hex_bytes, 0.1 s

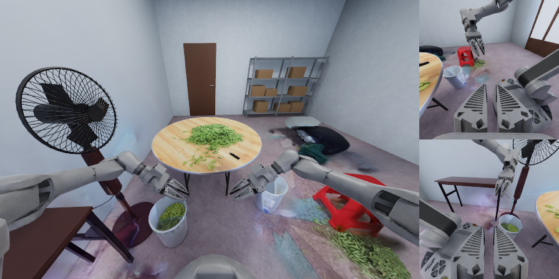R 118 560 375, -82 54 -20, -24 0 97, 27. L -137 559 375, 82 55 -19, -23 0 -97, 28. Base. Camera 645, 0 51 86, 100 1 0

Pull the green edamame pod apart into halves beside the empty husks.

800800800800800800C55800800800800800800C4983F7FB7FE
